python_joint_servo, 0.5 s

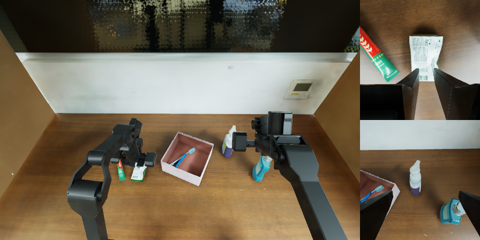R joints -1 71 73 -44 1 0, 353 -253 296, 74 -3 -67, -4 -100 1, 86. L joints -6 113 84 -60 0 0, 363 208 75, 0 0 -100, -11 -99 0, 19. Camera -48 12 826, 68 0 -73, 0 -100 0
right.servo_j([-0.013, 1.233, 1.268, -0.772, 0.023, 0.009])
right.gripper.move(0.086)
left.servo_j([-0.097, 1.980, 1.457, -1.053, 0.001, 0.007])
left.gripper.move(0.019)

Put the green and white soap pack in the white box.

left.servo_j([-0.096, 1.995, 1.436, -1.014, 0.001, 0.001])
left.gripper.move(0.074)
